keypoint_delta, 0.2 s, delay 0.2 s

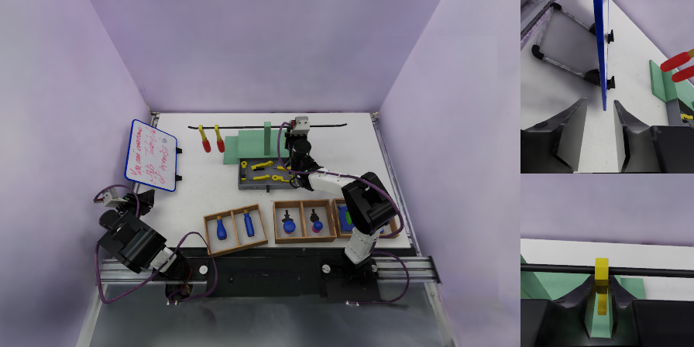R 116 741 647, -5 -1 100, 100 1 5, 12. L -439 848 428, -4 13 99, 76 -64 12, 30. Camera 950, -1 86 52, 100 1 0

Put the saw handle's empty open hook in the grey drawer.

R578503498514502500501500498 L500500500497503499503497500
